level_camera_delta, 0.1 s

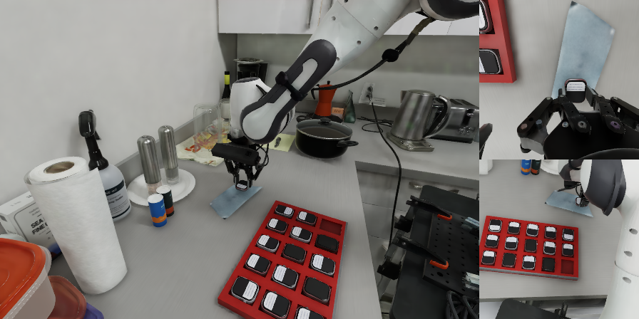R 18 446 653, 0 100 3, -90 -2 43, 40. Camera 483, 1 48 88, 100 -2 0

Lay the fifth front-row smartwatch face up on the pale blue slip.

R497506495496503500460
